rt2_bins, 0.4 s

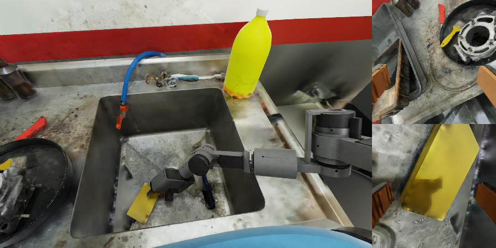R 345 42 65, -8 63 -77, -3 77 63, 68. L 209 487 652, 64 3 -77, -50 -74 -45, 68. Base. Head -11 52. Camera 107 -10 781, 61 -14 -78, -19 -98 2

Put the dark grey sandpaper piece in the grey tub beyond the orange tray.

0 125 76 181 99 121 141 0 128 128 128 128 128 128 0 128 128 128 128 128
